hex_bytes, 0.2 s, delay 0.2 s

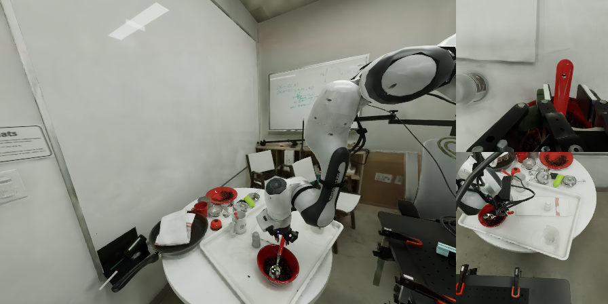R 202 566 570, 16 95 28, 86 0 -52, 30. Camera 654, -2 24 97, 100 7 0

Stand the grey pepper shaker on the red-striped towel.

8057DB6F37F77F482C9CD
